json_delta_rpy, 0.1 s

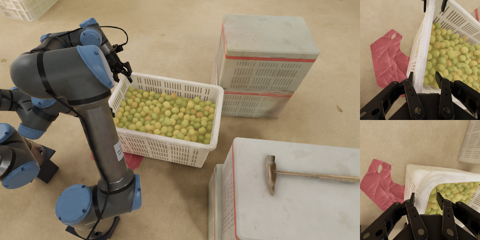R 542 89 276, 0 -47 -88, 51 -76 41, 56. L 331 4 285, 51 -11 -85, 51 -76 40, 56. Camera 42 -585 1073, 48 32 -82, 56 -83 0

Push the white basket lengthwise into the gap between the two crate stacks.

{"right": {"position": {"x": 0.0, "y": -0.8, "z": 0.6}}, "left": {"position": {"x": -0.3, "y": -0.2, "z": -0.5}}}
